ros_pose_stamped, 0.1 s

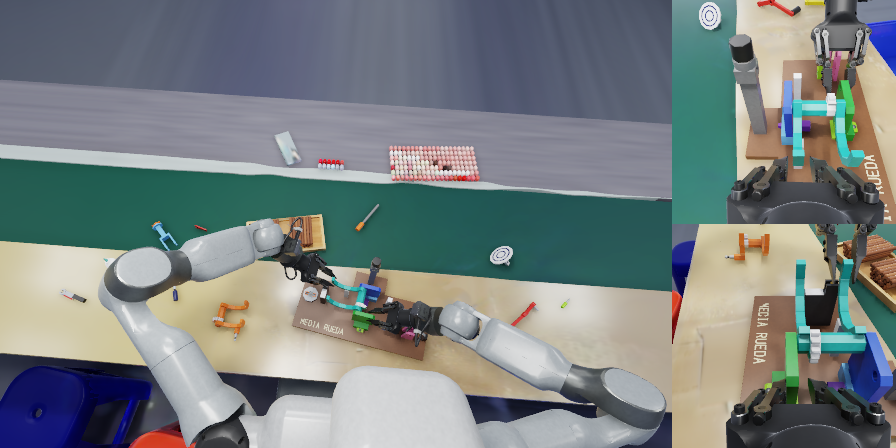R 340 -60 83, 14 69 -71, 98 -18 2, 27. L 430 63 129, -12 -67 -73, -99 17 0, 27. Camera 69 37 1256, 44 2 -90, 8 -100 1
right_pose: {position: {x: 0.3398, y: -0.0596, z: 0.0830}, orientation: {x: -0.708, y: -0.596, z: -0.295, w: 0.237}}
right_gripper: {position: 0.0266}
left_pose: {position: {x: 0.4297, y: 0.0632, z: 0.1288}, orientation: {x: 0.598, y: -0.712, z: 0.237, w: 0.281}}
left_gripper: {position: 0.0268}

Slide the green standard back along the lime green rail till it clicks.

right_pose: {position: {x: 0.3359, y: -0.0592, z: 0.0811}, orientation: {x: -0.709, y: -0.596, z: -0.290, w: 0.242}}
right_gripper: {position: 0.0268}
left_gripper: {position: 0.0275}
